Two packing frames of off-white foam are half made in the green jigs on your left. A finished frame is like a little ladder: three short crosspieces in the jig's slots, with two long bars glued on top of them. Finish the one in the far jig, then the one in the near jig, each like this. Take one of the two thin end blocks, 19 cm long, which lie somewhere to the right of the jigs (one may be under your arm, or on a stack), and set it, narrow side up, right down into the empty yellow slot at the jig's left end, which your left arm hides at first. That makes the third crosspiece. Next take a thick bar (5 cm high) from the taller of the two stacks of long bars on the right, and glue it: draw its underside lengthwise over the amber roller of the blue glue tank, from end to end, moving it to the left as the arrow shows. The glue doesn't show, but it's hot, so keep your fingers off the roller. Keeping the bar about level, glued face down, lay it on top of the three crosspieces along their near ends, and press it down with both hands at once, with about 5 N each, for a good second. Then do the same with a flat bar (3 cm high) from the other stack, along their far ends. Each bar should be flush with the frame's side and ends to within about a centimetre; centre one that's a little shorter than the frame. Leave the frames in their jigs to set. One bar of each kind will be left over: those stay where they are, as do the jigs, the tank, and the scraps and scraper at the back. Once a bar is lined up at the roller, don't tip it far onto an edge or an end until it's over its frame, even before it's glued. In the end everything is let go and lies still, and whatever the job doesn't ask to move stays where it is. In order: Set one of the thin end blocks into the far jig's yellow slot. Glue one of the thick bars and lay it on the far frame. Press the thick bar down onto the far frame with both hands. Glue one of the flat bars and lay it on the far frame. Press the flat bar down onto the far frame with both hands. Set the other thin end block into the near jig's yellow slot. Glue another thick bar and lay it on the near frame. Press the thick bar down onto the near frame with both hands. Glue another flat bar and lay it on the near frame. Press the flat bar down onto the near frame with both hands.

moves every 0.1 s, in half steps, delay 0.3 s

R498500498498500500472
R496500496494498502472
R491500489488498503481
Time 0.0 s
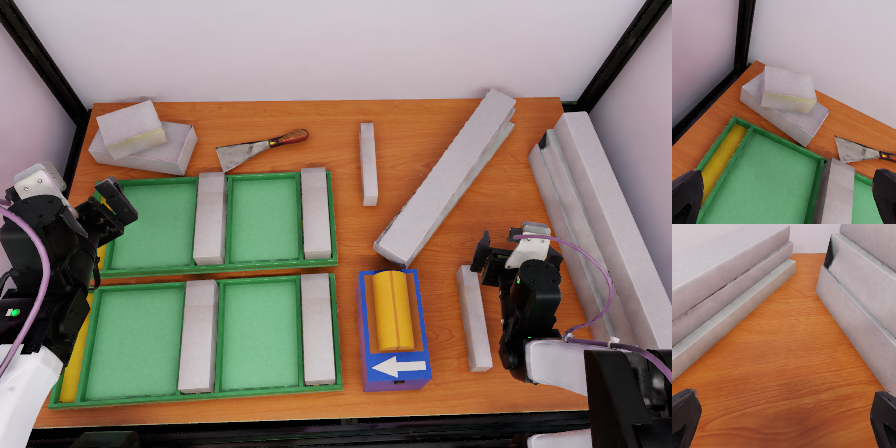C562 R582695345521534592598493481088 L408655341475542587588473538089

R487494487484498503500
R481484482480496504500
R475484482473494506500
R472488480467494507500
R468494473461494509500
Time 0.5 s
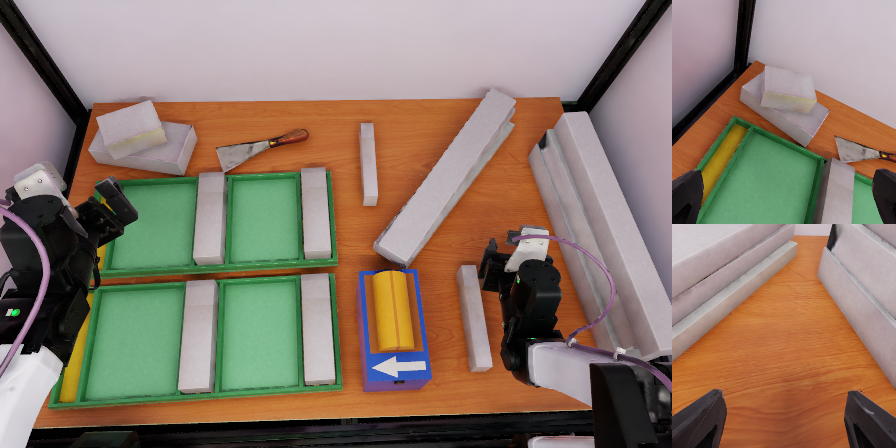C562 R582697342520541589598492482061 L408655341475542587588473538089

R465504465453494510500
R463506457449492510500
R462506453445492512500
R460504447443492511500
R457504440437492513500
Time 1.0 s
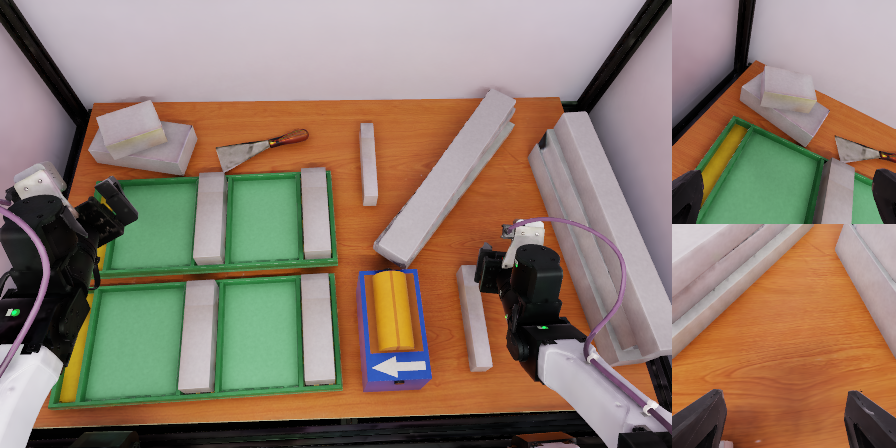C562 R577695339515558580599492487061 L408655341475542587588473538089

R455504432435492513500
R457506432435492513500
R460514429433492511500
R467516435443494509500
R472510444453496506500
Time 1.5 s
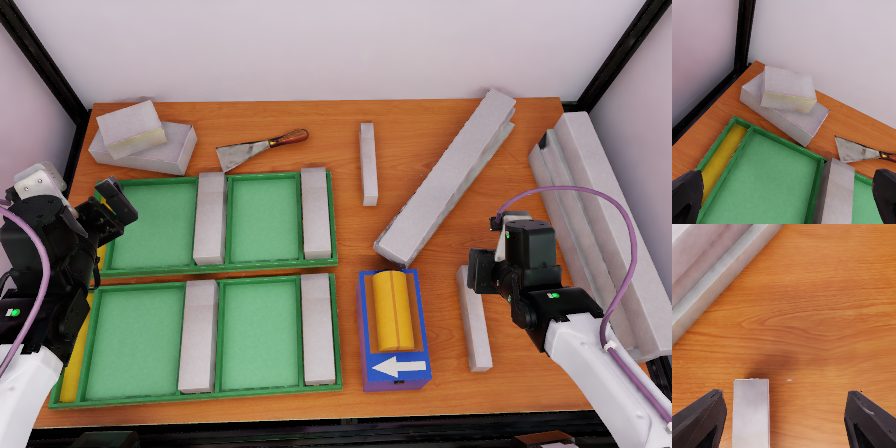C562 R570693333507580560600495496061 L408655341475542587588473538089

R483504459469498506500
R488498475482500503500
R493494487490502503500
R494492496
R494490500
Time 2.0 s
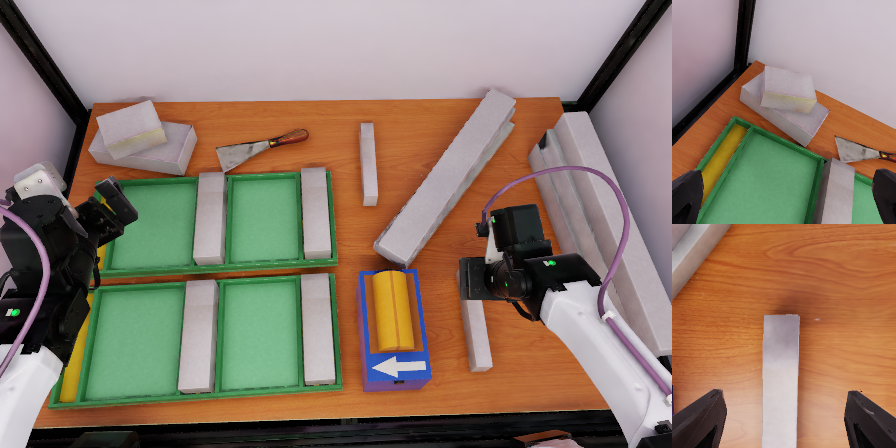C562 R565695324501594535600498501061 L408655341475542587588473538089

R494490502
R496490504
R496494502
hold
hold
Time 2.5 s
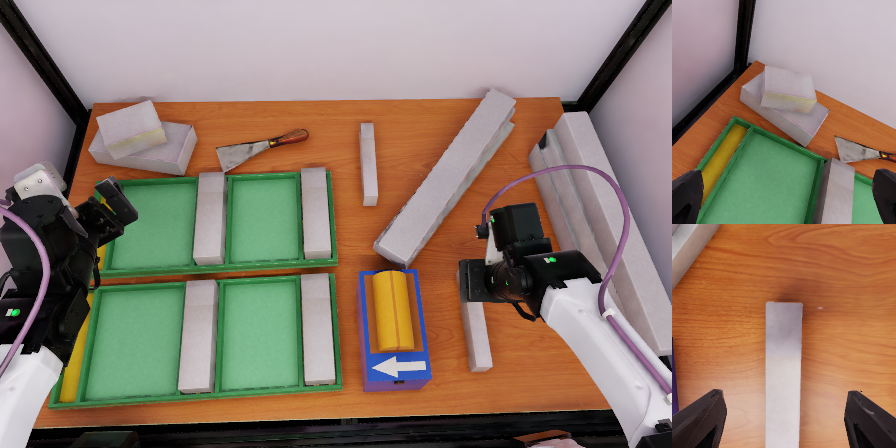C562 R565694323501595532600499500061 L408655341475542587588473538089

hold
hold
hold
R502512504
R502524506
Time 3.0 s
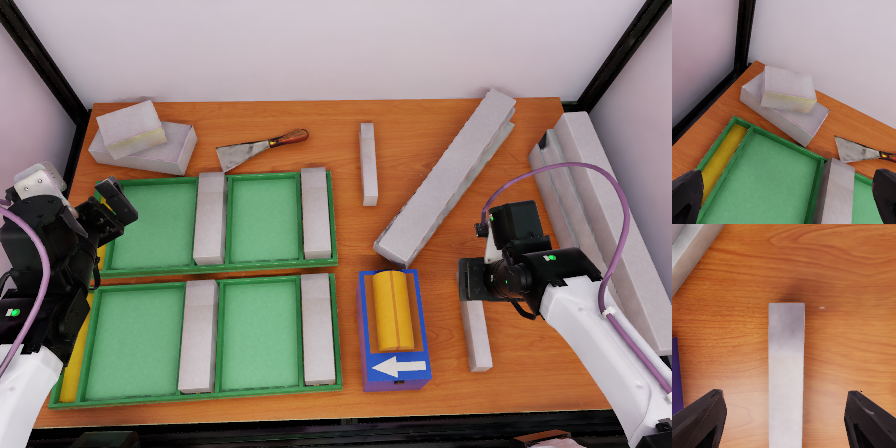C562 R565694323500595532600500500061 L408655341475542587588473538089

R503546512502498498500
R503560514
R503562512
R503554512
R503542516508498501500
R505538514508498501500
R505536510
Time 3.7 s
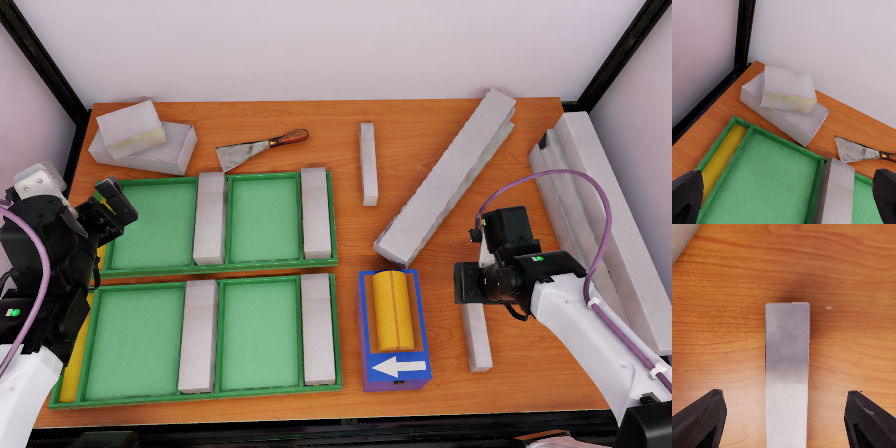C562 R564702324501596529600499500061 L408655341475542587588473538089

R503530508
R504528506
R506528504
R506530502
R506530500
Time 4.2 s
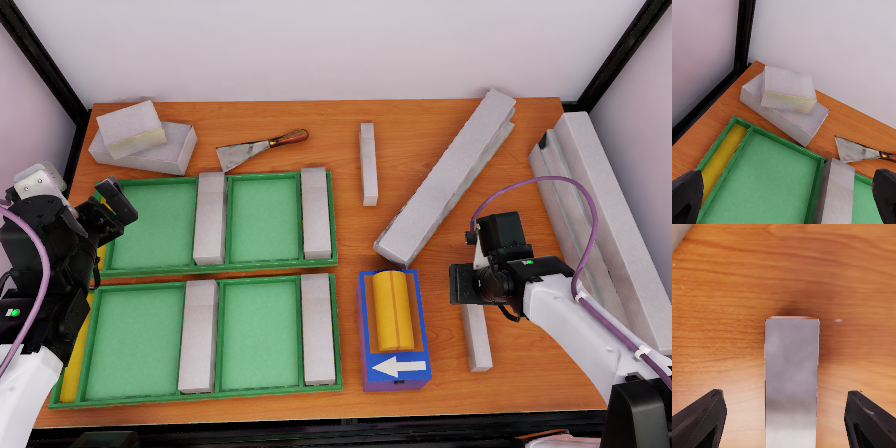C562 R564707326500595532600500500061 L408655341475542587588473538089

R506524500
R506518498
R506514498
R506512496
R506512495
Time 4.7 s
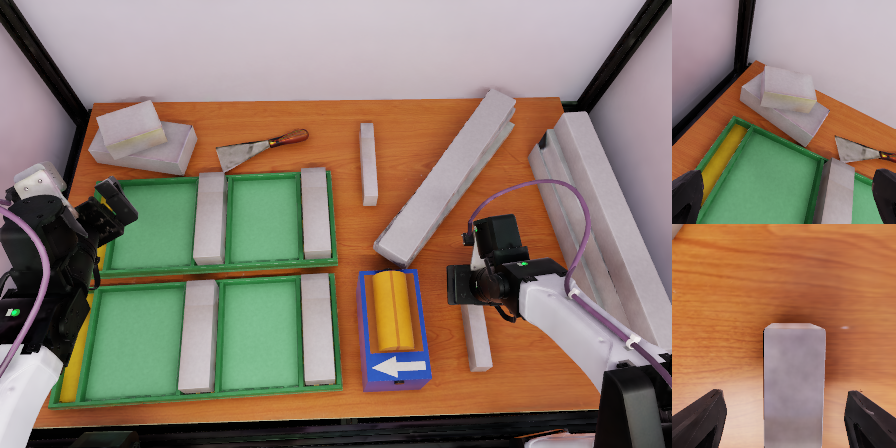C562 R564710327500595532600500500061 L408655341475542587588473538089

R506514495
R506512495
R506506498
R506500502
R504500502
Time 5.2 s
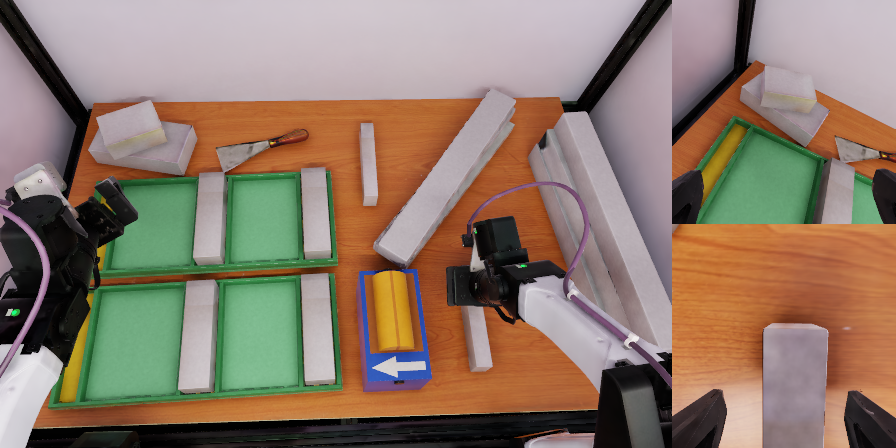C562 R564711327500595532600500501061 L408655341475542587588473538089

hold
hold
hold
hold
R500500498498502500460 L500500500500500500495
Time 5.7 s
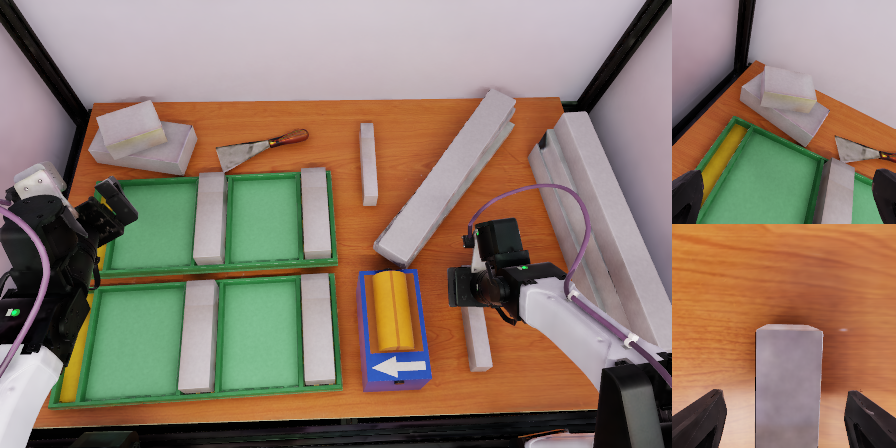C562 R564711327500594533600499501061 L408655341475542587588473538089

R500500498498502500460 L500500500500500500495
R500500498498502500470
R500500498498502500492
R500500498500500500494
R500500498500500500495
R500500498500500500495
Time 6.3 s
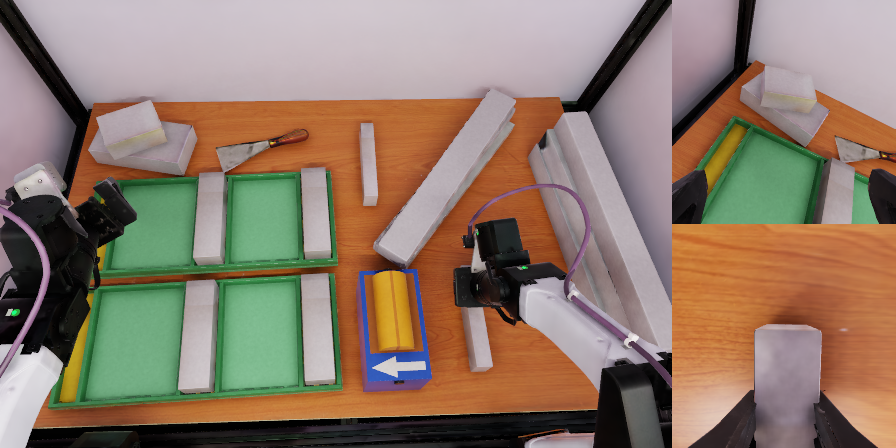C562 R564711327500594533600499501023 L408655341475542587588473538085

R500500498500500500505
R500484498 L512500497498504494500
R500468498 L522500496497510488500
R500430498 L549500490494520475500
R500390498 L571496488493530463500
R492344505504502504500 L594486483492540451500
R484320505505502510500 L610474481495546443500
R458328499500500528500 L622470478495550439500
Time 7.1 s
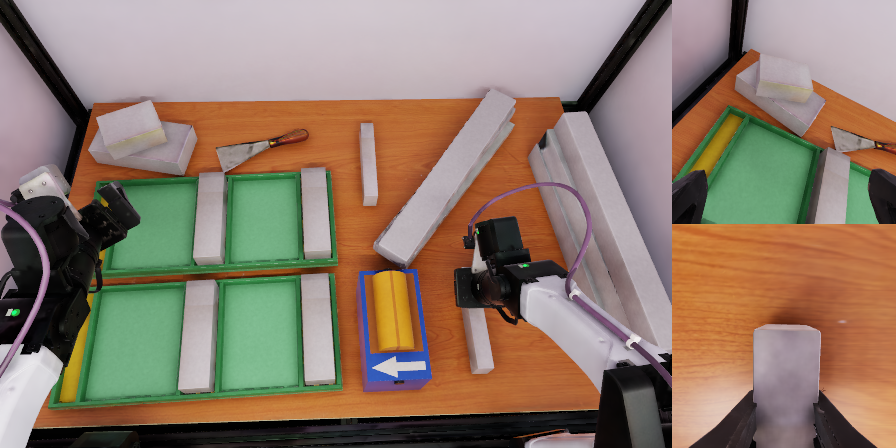C562 R565709326500595531600499501023 L411658340480547586588470536085

R433346491494500546500 L626472474493552437500
R407382488491498561500 L631474472491554435500
R392406491490498571500 L629470472491554433500
R382434496490498577500 L629468472491554433500
R377448506491498582500 L630470474489554433500
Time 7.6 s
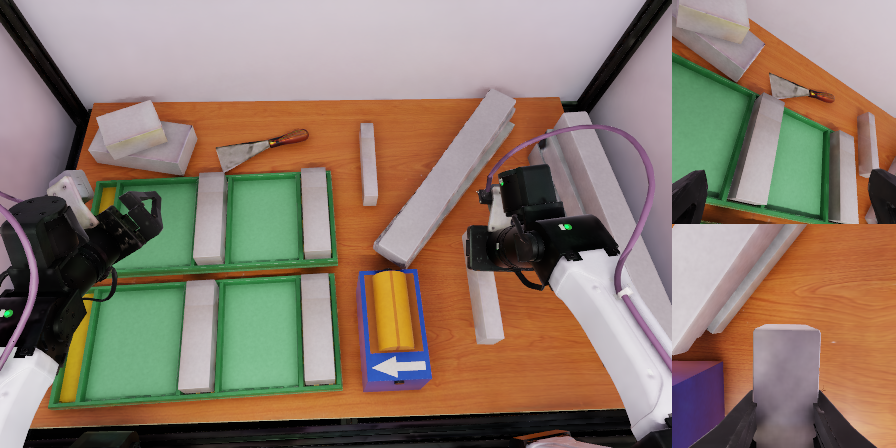C562 R559678332490592537599511501023 L427659337517553583581444520085

R372448516495498584500 L630472474489556435500
R365440527501498586500 L628474474491556433500
R365442529505496587500 L625478472491556433500
R367446529503496587500 L621478472491554433500
R377444528505496583500 L615470473495552437500
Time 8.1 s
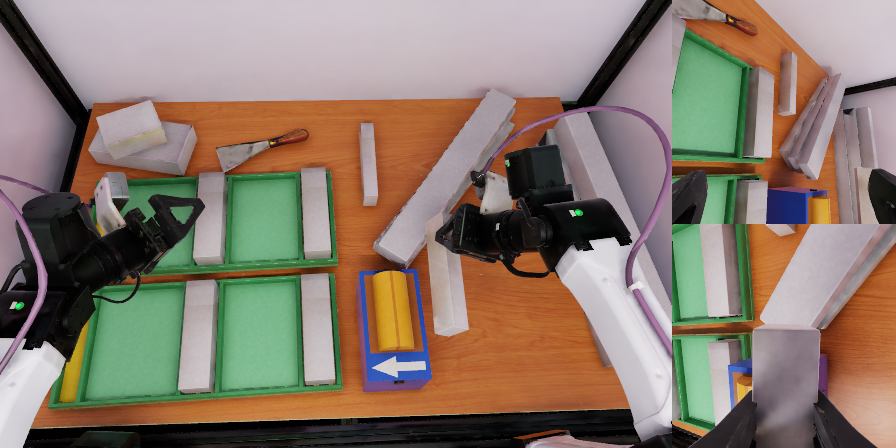C562 R542669332453582533586550497023 L448658333557546568558419506085

R385438531508496579500 L606464474497548442500
R397434530510496571500 L592460475500544446500
R405432528511496567500 L580458478502540450500
R412432525513496561500 L564460479503534458500
R418432521513496559500 L554460480505528464500
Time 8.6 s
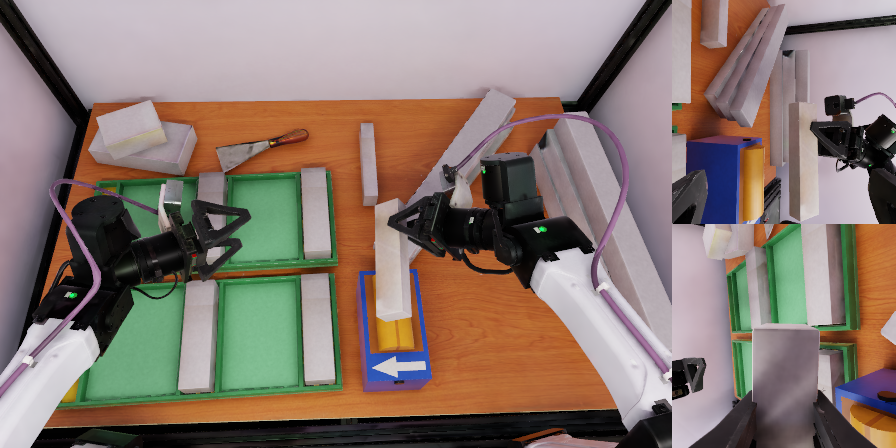C562 R523667336424555533557582494023 L467660329586526545527404504085

R422432520513496557500 L540462481508522473500
R426432518514496555500 L530466482508518479500
R433432515514496551500 L519474487507512487500
R437434511514496549500 L511480489507508493500
R449436506515496541500 L509488489506506495500
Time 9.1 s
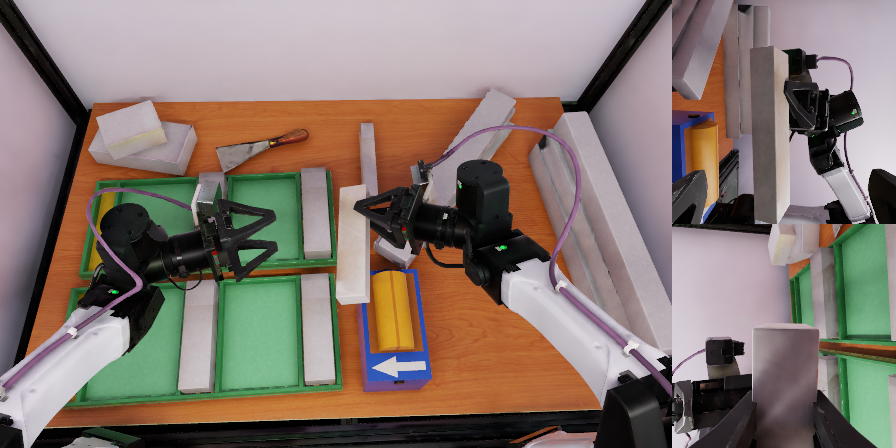C562 R509663341411530535529595492023 L478658328595507531506400505085

R461442505515498535500 L507494491504506496500
R476448500514498525500 L519496493504506498500
R484456497515498519500 L532498499
R488466495511500513500 L554498506
R490474495509500509500 L565492517
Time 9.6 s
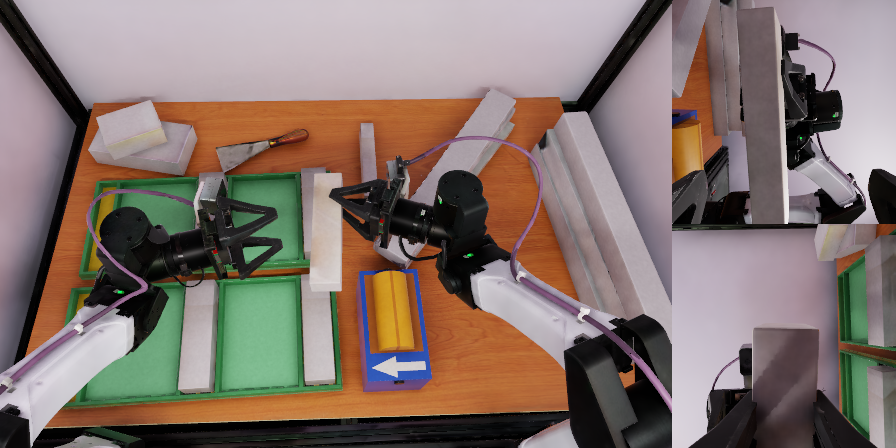C562 R499659343407509534508599493023 L479655327596502529502400502085

R490480495507500507500 L566482527506496498500
R492482495508500505500 L560472533510494497500
R494486496508500505500 L536472531510492497500
R496492498506500502500 L518472526510492495500
R498496500 L504474520508492497500
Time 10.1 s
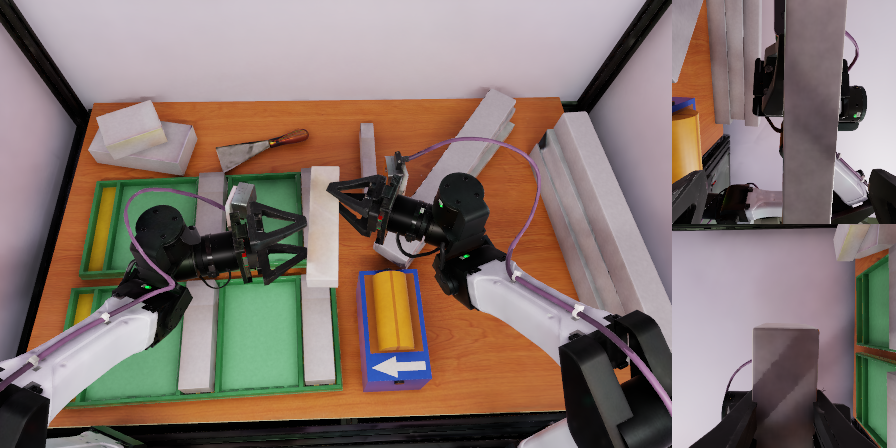C562 R498656343406503535502600496023 L490658326597505522503400506085

L503472516508494495500
L503474514508496497500
L503474512508496497500
L503478510508496497500
L504486506506498498500
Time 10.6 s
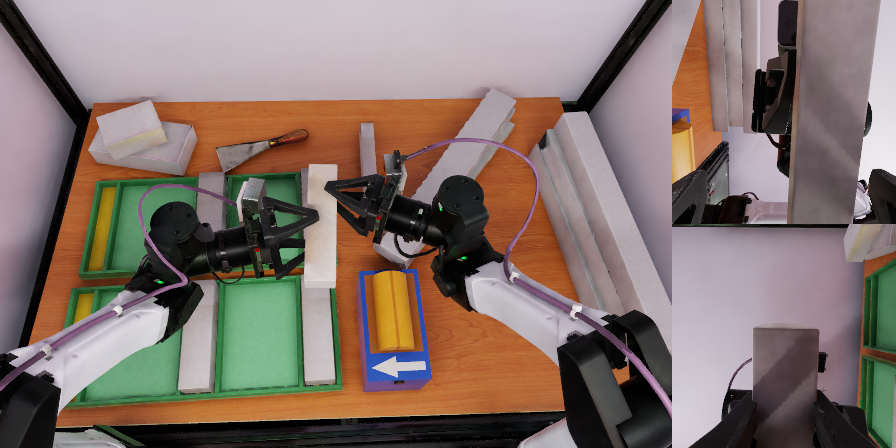C562 R497654343406501535500600499023 L493658328597504524503400505085

L502494502
hold
hold
hold
hold
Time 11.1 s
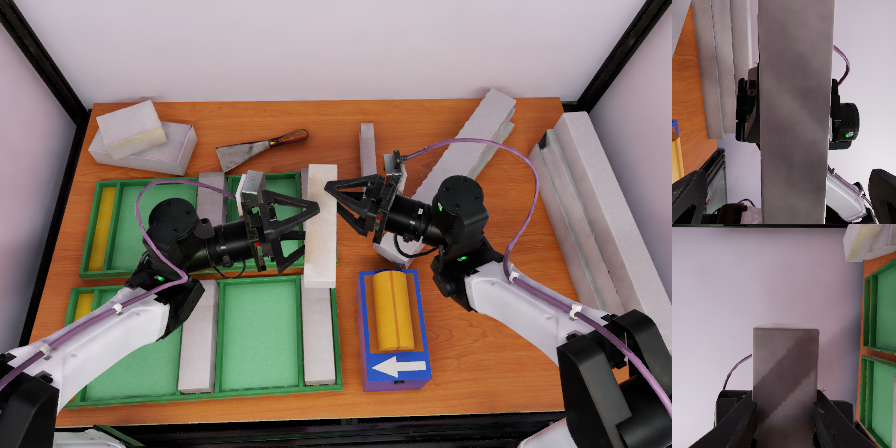C562 R497654343406501535500600499023 L493655330597502526502400502085

L500502500500500500460
L500502500500500500460
L500502500500500500460
L500500498500500500471
L500500498500500500476
L500502498500500500490
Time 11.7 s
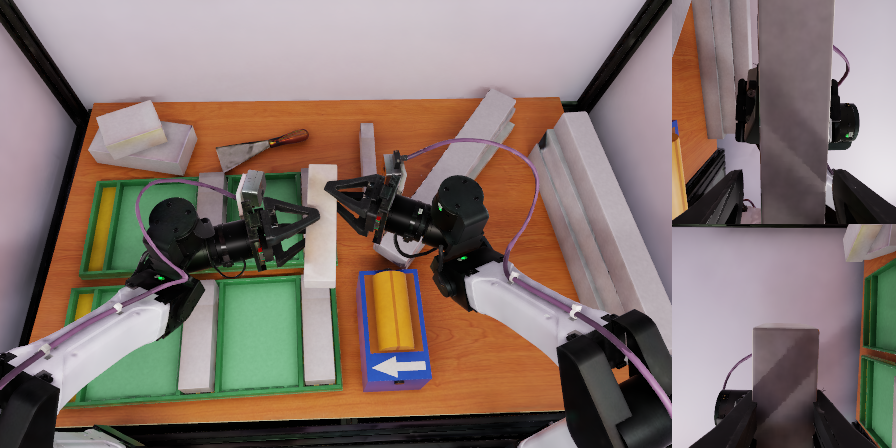C562 R497654343406501535500600499023 L493655330597502526502400502044

L500502498500500500495
L500502498500500500495
L500502498500500500495
L500502498500500500505
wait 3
R500498500500500500540
R500498500500500500540
R500498500500500500540
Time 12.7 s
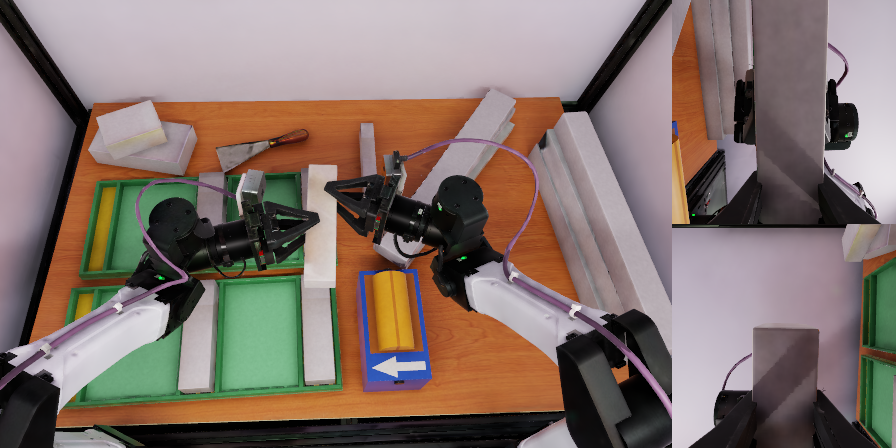C562 R497655343406501535500600499023 L493655330597502526501400501022

R500496500502500500517 L498504500
R500496500502500500512 L498504502
R500496500 L498504502
R500496500 L498504500
R500496500 L498504500
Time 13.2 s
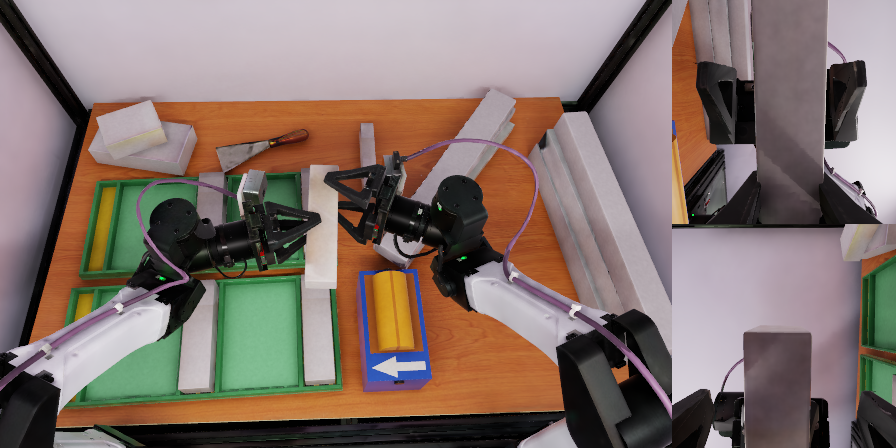C562 R497655343406501535501600498076 L494655329597501526501400501023

R500496500 L498504500
R506496498 L492502499
R510496495 L488500499
R539496485 L462500493500500502500
R568498475 L441498487
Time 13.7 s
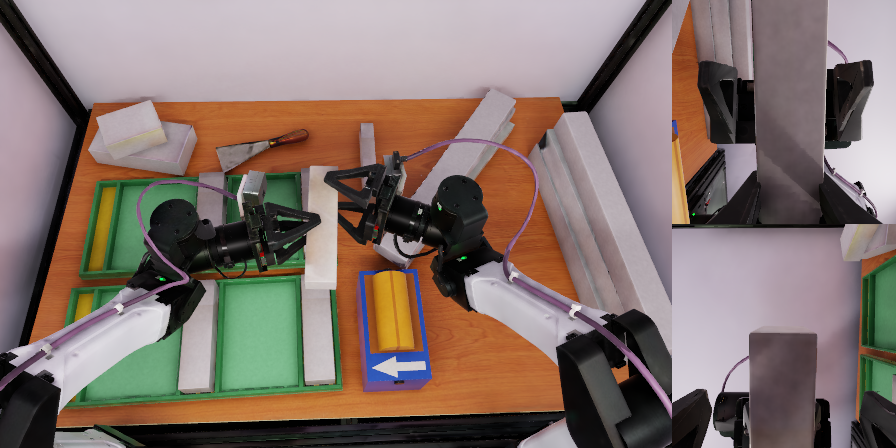C562 R497655343406501535501600498077 L494655329597502526501400501023

R585500471500498494500 L429496488502500506500
R591498471503498490500 L433496487503502510500
R578502476501494484500 L445504490503506518500
R570516476498492480500 L446518494498506526500
R570530480494492473500 L446524502498506530500
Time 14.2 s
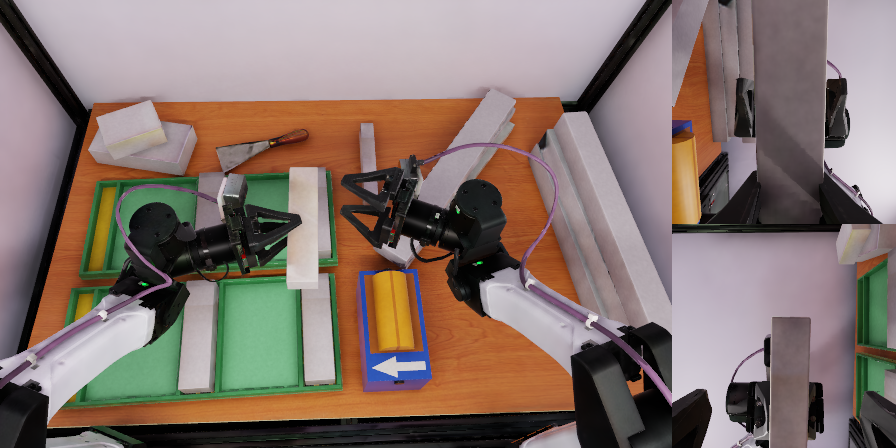C562 R505654342407502536501600498077 L485656330595503530502400501023

R572530484494492471500 L445516506499506532500
R569518486496492470500 L446512504501506532500
R567512485498492472500 L444516501499506534500
R566514481496490472500 L440520499499506534500
R564520479494490473500 L438524499497506536500
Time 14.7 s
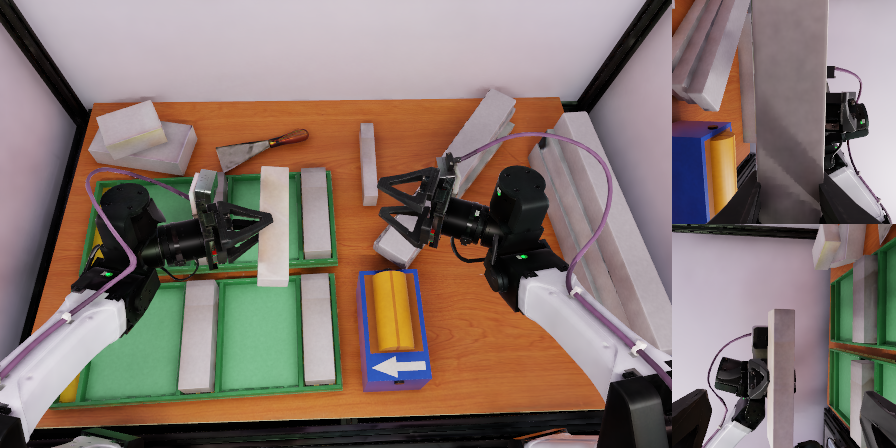C562 R519656341408514536514599498077 L474659332593517532517402501023

R564522477494490473500 L430532502497506540500
R566526477492490473500 L423544506492504546500
R570534478490490471500 L413550509492502550500
R572538480486490471500 L405550508494500554500
R580540478486490469500 L391554511493500562500
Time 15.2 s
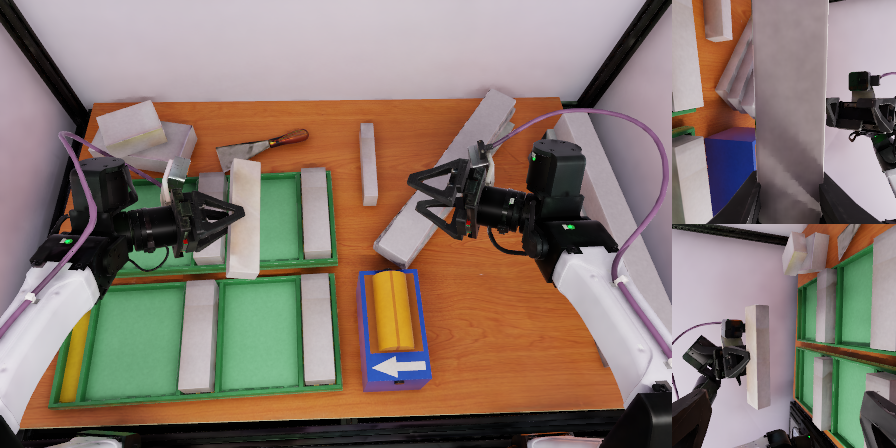C562 R531654343411529535532595502077 L462662337587536534538408499023

R588540477487492465500 L376556516495498568500
R598542476487492461500 L364558521494498574500
R602542474485492459500 L358560523494498578500
R610542475486490455500 L356560522494498580500
R619542473484490453500 L354556524493496582500
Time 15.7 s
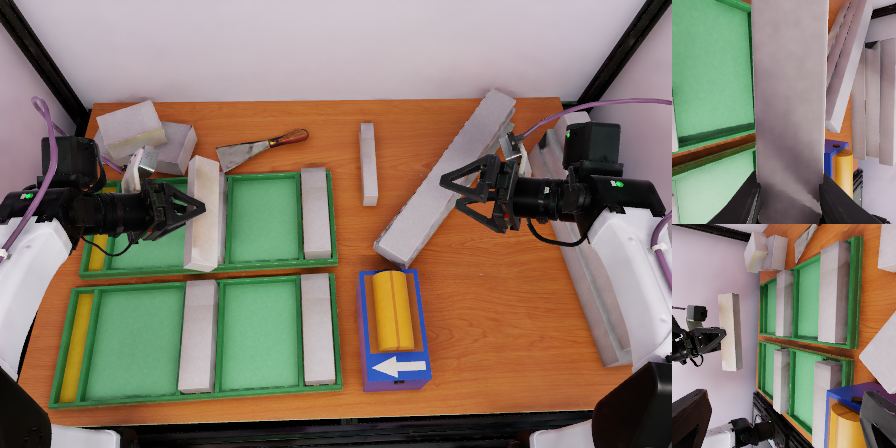C562 R546656344418546533550586503077 L443670343568563537568426501023

R641544473485490443500 L351554528495494582500
R661546473483490436500 L347552532495494582500
R675546474482490430500 L342548537497494582500
R679546472482490428500 L338542545501492582500
R679548470480488426500 L346534548504492579500
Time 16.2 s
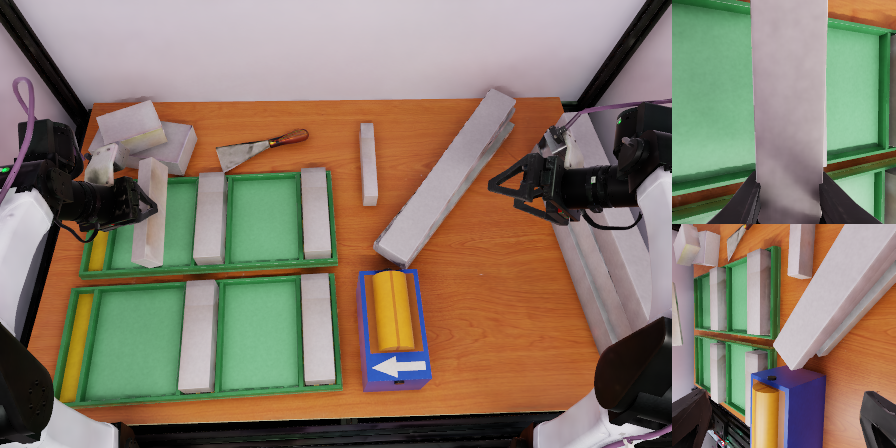C562 R569660346435570531574567504077 L418681350531587538594465504023

R681546470478488426500 L353528550506494575500
R675542474478490430500 L384536541505494559500
R668540477477492436500 L413548529505496543500
R634536475478494450500 L445544514502496526500
R606528476481496462500 L465534505501498514500
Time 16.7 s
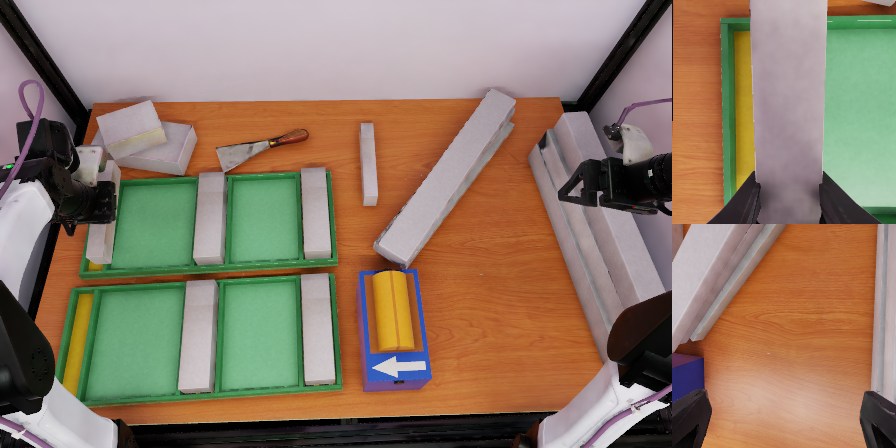C562 R602664347472592527596527506077 L394691357489592538599509507023

R564522475484498477500 L477514506501498508500
R538514481489498489500 L484504505
R519512484492500495500 L486504499
R513510487494502500500 L488508495
R511512487494504502500 L489508493
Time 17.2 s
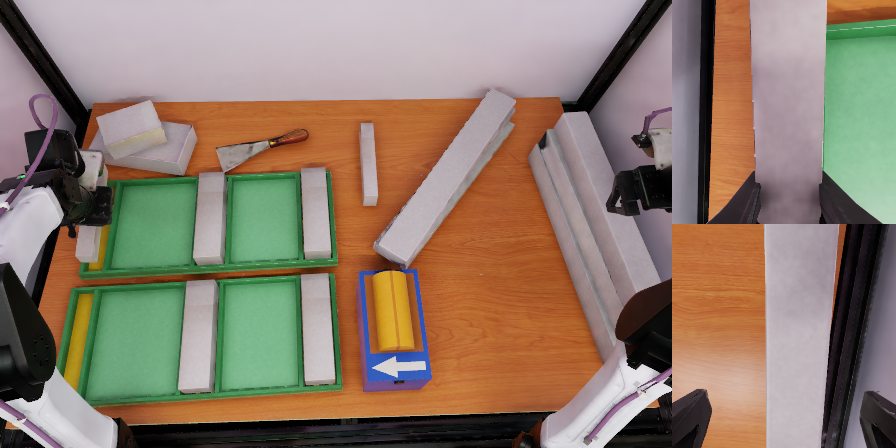C562 R623668346498598519600500509077 L387697359476589540597523507023

R509512487494504504500 L491508493
R509512489494504504500 L495508494
R505512490496502504500 L498506496
R499508492
R496502496
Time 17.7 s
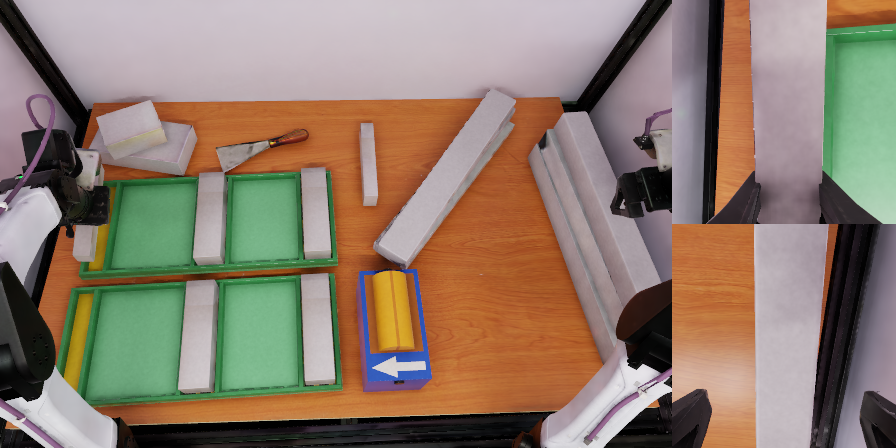C562 R624668345500598518599498510077 L385697360475588540597524508023

R494500496
R494500496
R494500498
R496500498
R496500498
hold
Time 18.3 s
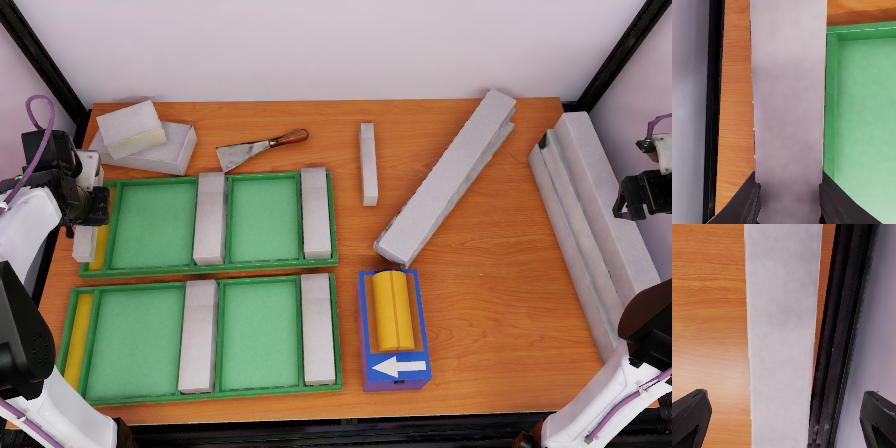C562 R625669344500599517600498509077 L385698359475588539597524509023

hold
R498496502
R498496502
R498496502
R498496502
R498496502
R500496500
R500506502 L502506500
R500516502 L502512500
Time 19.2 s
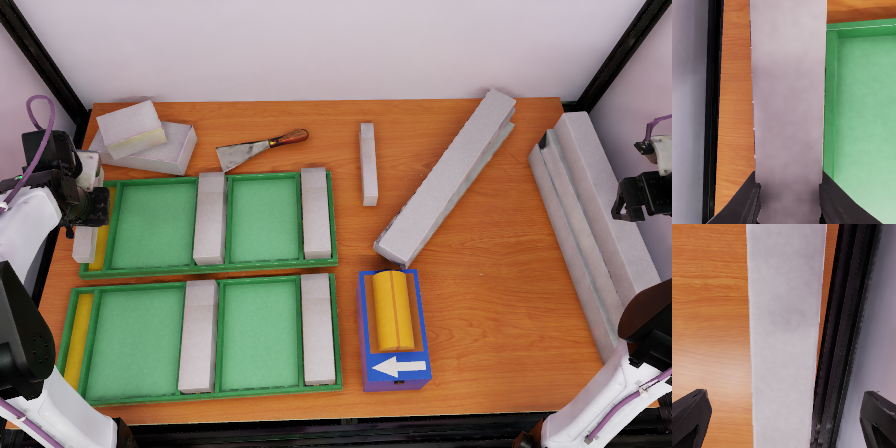C562 R625670344499599516600499509077 L385698359475589539597524508023

R500540506 L504520500
R503550514504500496500 L504520506
R506554521509500493500 L503518510
R510552529513502491500 L503514516506498504500
R514530529515502491500 L503504518508498505500
R514514529515502489500 L505508514506498502500
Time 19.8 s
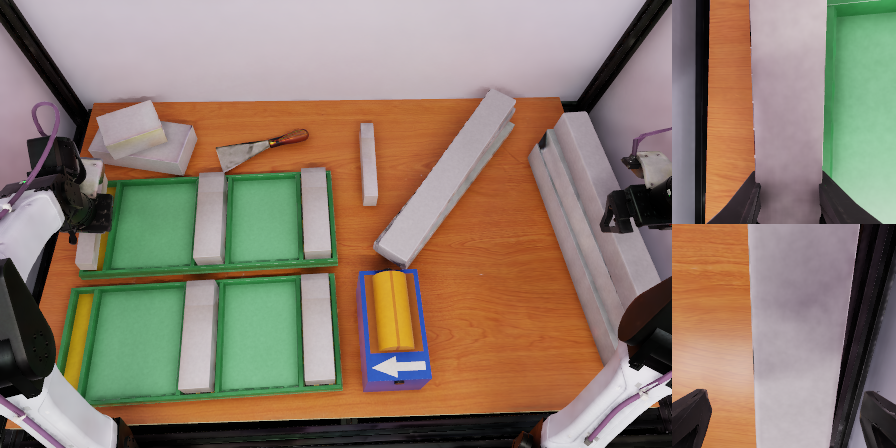C562 R624679342495599510600504509077 L386702357476590536597523508023

R514504531515502489500 L507510509
R508500523513502491500 L512508503
R507494519511502493500 L514508499
R505486516509502493500 L516512497502500500500
R505482516509502493500 L517514493498500498500
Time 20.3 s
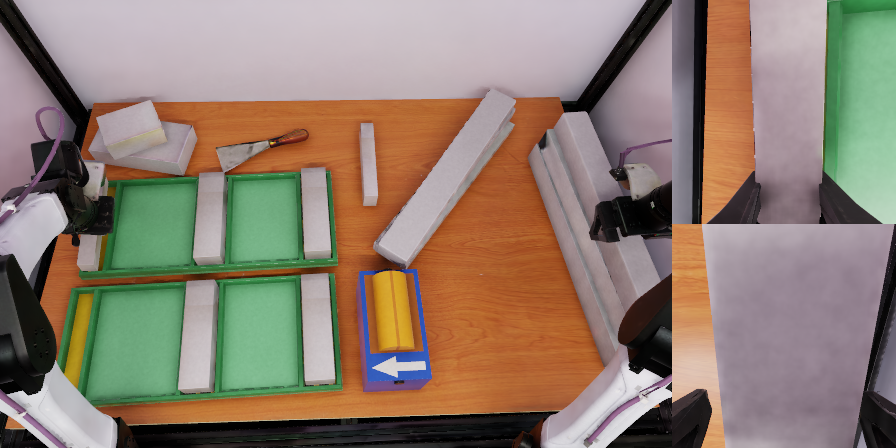C562 R624688343497599512600502509077 L385704358474590536597525508023

R503482514508502495500 L515516493493500493500
R503482514508502495500 L509516493485498493500
R503482512506502495500 L506520495481500486500
R501488508 L504520496479500482500
R502494506 L508514495483500483500
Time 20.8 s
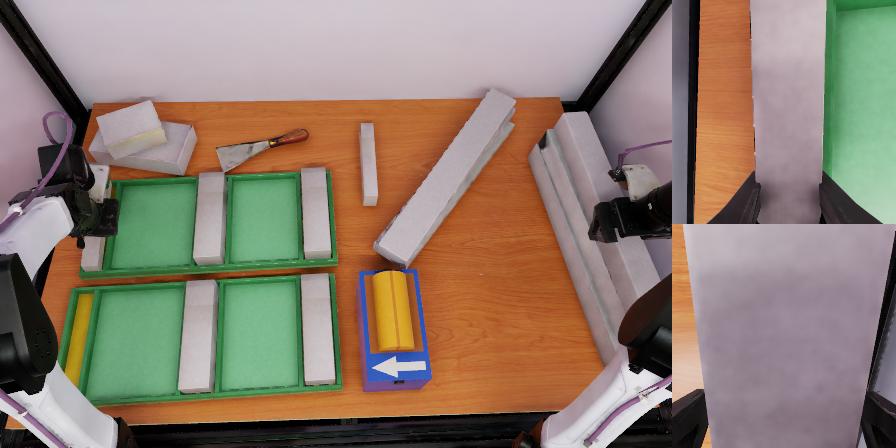C562 R625688344498599514600501509077 L386706358474589537596525508023

R502498502 L502512496488500477500
R504498500 L500510498492500471500
R504498500 L500510498494500469500
L498508500496500470500
L500508504496502470500
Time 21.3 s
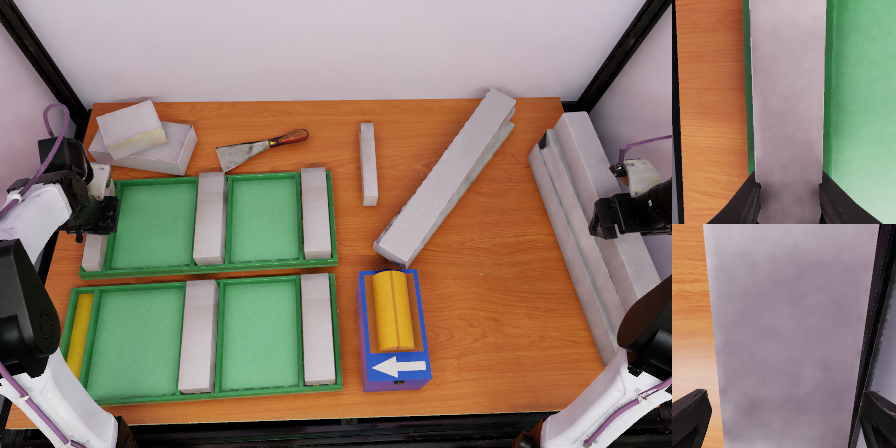C562 R625687345499599516600500508077 L386708358479593529598520506023

L502508504498502476500
L502506502497502484500
L504506498497502492500
L504506498496500496500
L502506498
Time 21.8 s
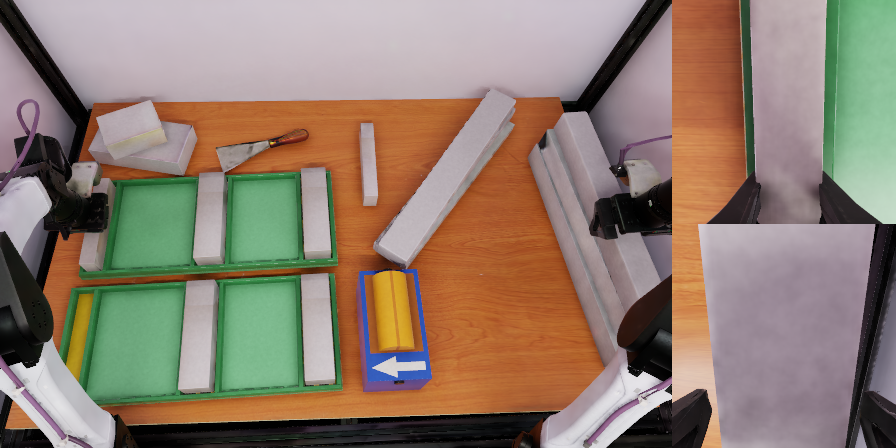C562 R625687345499599516600499508077 L385709359494596529600504506023

L502506498
L502506498
L502506498
L502504496
L502504496
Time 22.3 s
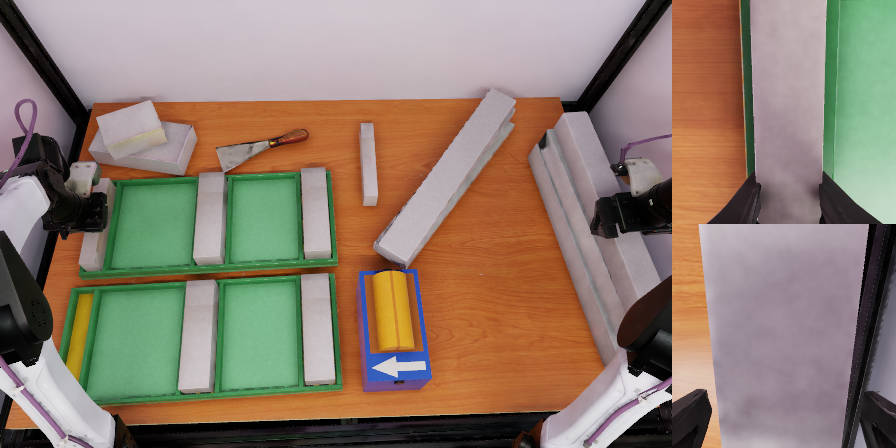C562 R625686345500599516600499508077 L385709359495596528600503506023

L502504496
L502504496
L502504496
R500502500500498500465 L502504496498500498523
R500502500500498500465 L502504496498500498523
R500502500500498500477 L502502498500500498517
R500500500500500500495 L500500500500500500500
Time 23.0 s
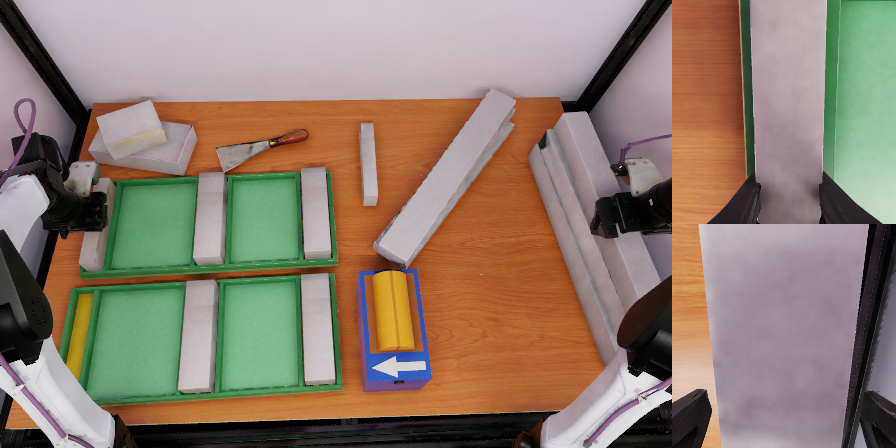C562 R625686345500599516600499508072 L385710359496596528600502506025

R500500500500500500495
R500500500500500500495
R500500500500500500506
R500484500 L500480500
R500468500 L500460502
R496446496500496500500 L500414502504500500500
R491436489498494502500 L500370506508498501500
R472450470494476504500 L512348497510484499500
R457466456490462505500 L528340480510468495500
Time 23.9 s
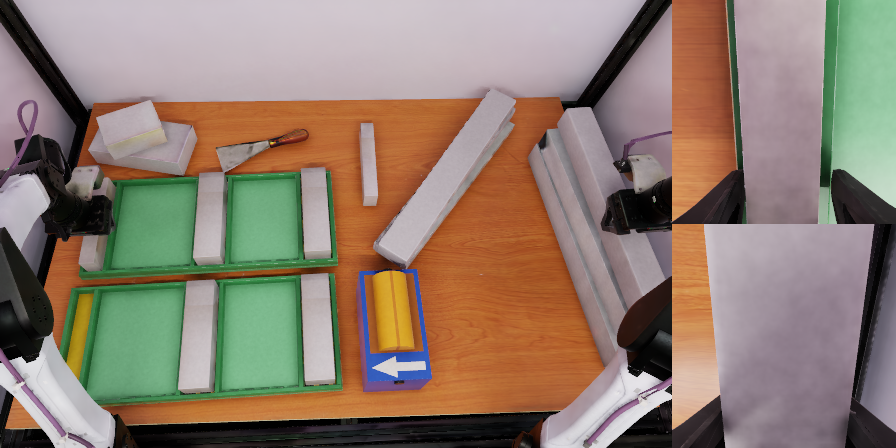C562 R626683346501598518600498508047 L386711357499598522600500506045

R437488441488442505500 L552356448505450488500
R423490434492428503500 L568372431501436484500
R411492431494418504500 L580388426499428482500
R409494432496414504500 L585406419496422478500
R413498437498412504500 L585420411494418475500
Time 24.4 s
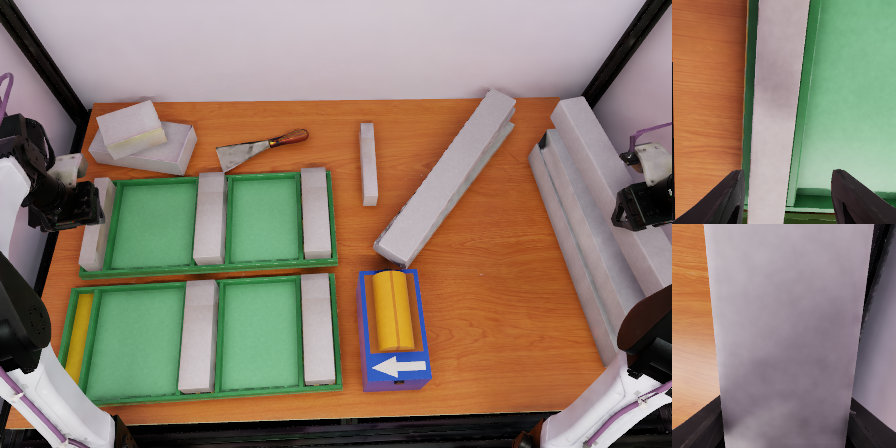C562 R623674342500599517597496524047 L389695351501599517598496520045

R413506435496412506500 L586426409492416475500
R415506435496412506500 L588426409494416473500
R413504435494412505500 L589426411494416473500
R413504433494410505500 L590428409494416473500
R413506431494410505500 L588430409492416473500
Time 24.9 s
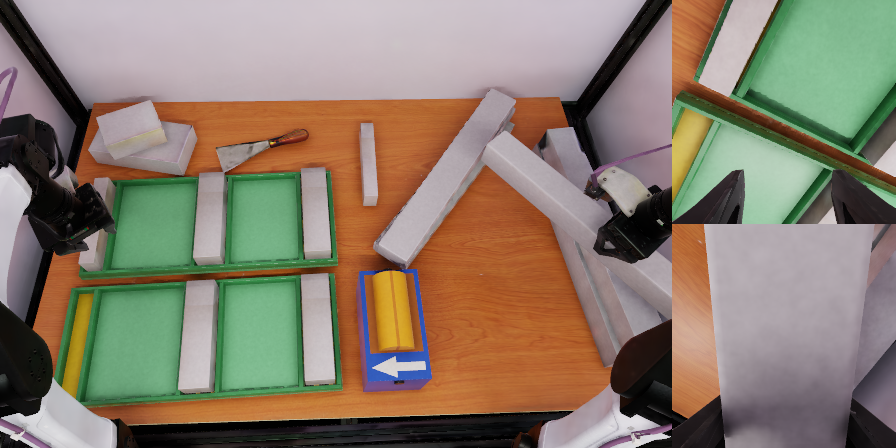C562 R609671332494599514575495566047 L403682336506599509580490559045

R414510427491412507500 L590432407490416471500
R416512425491414507500 L588436407490416471500
R423520432489422507500 L586440409490418471500
R431526438489430507500 L581444412490420473500
R450530452489450507500 L568452429492434477500
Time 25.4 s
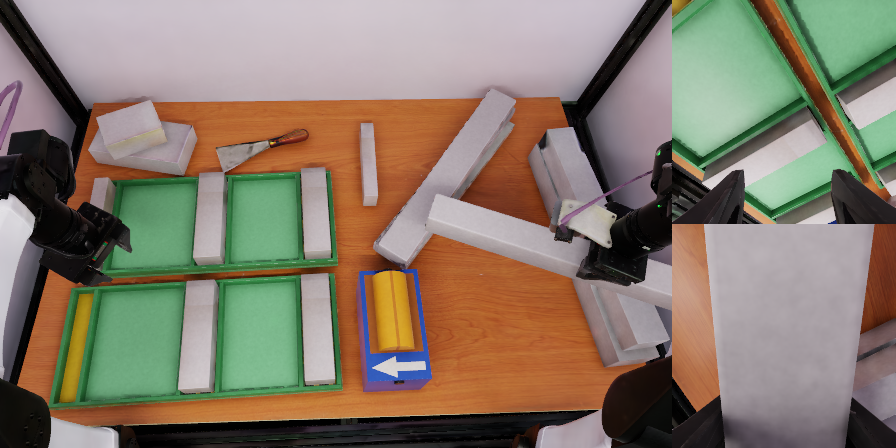C562 R595670323490599510533493594047 L418672320516599505543488590045

R467532465489468507500 L553462444493446481500
R480526476491482507500 L535474467497464486500
R485520483491490507500 L522484480501476490500
R487516487493494507500 L515488489504486494500
R487514487493496507500 L511488493508492497500
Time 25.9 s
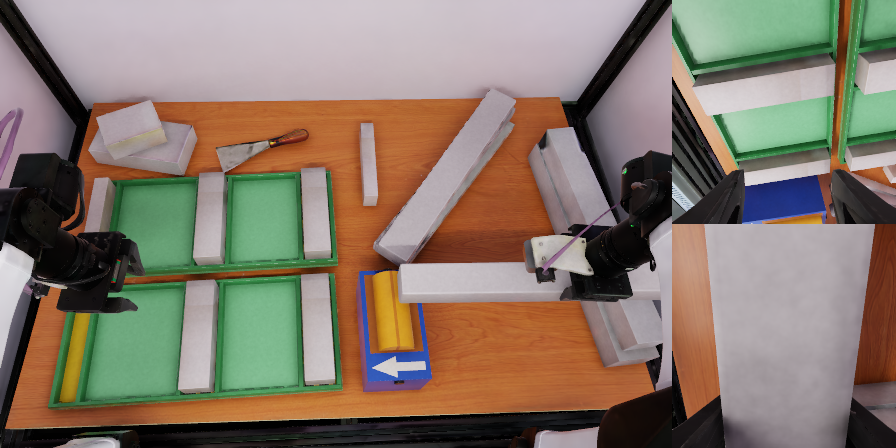C562 R586672316488599505500495600047 L430664307525597506505493600045

R487514489493496507500 L511486493510496497500
R487514489493498507500 L510486495510498497500
R489512489496498506500 L508486497510500499500
R491508493496498506500 L506492500506500498500
R494504496 L502498504
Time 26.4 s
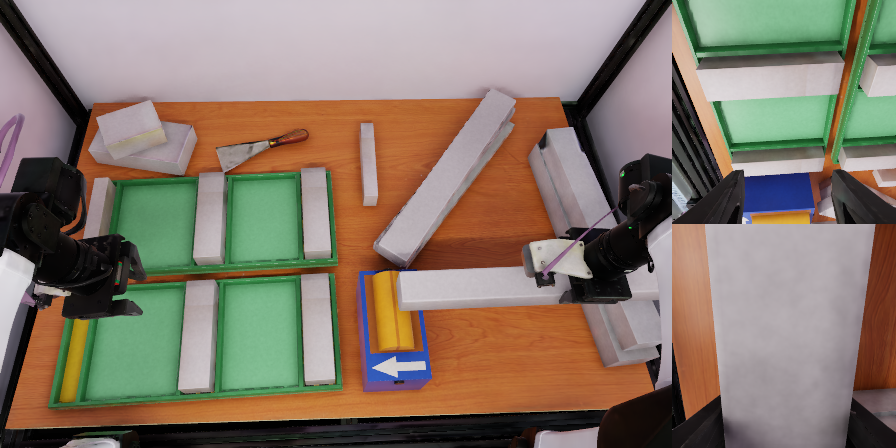C562 R586673315487599503497496600047 L431664306527596505497495600045

R496500500 L500502506
L500502506
L500502506
L500502504
L500502504
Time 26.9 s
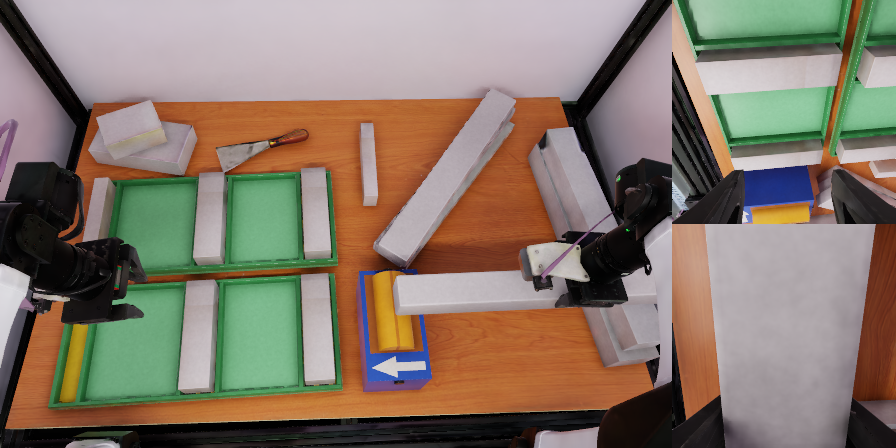C562 R585674314484599502496498600047 L433662305527596508496492600045

hold
hold
hold
hold
R502512496 L500502500500500500535
